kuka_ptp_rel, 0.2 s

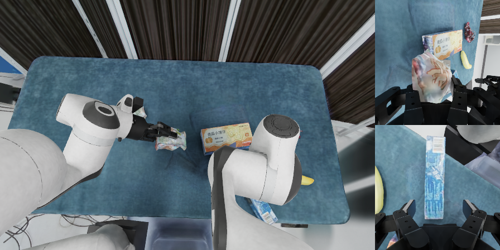R joints -27 -34 43 -169 24 126 90, 259 -218 144, -20 -9 -98, -59 81 5, 75. L joints 19 -12 -26 -158 -75 124 1, 369 73 177, 6 -75 -66, 7 -66 75, 40. Camera 145 -21 868, 37 5 -93, 11 -99 -1

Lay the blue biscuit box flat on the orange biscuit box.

R: PTP_REL {A1 -0.88, A2 -0.35, A3 1.23, A4 -0.01, A5 0.66, A6 -0.06, A7 -0.50}
R: GRIP(75.0)
L: GRIP(40.0)
